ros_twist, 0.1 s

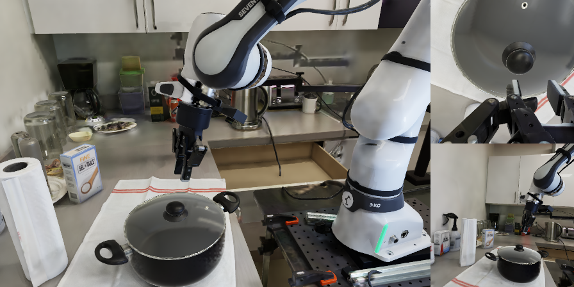R 82 433 452, -9 25 -97, -94 -33 0, 35. Camera -520 463 795, 90 -16 -41, -18 -98 0

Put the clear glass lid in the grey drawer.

twist: {linear: {x: -0.004, y: 0.034, z: -0.163}, angular: {x: 0.30, y: 0.07, z: -0.02}}
gripper: {position: 0.068}
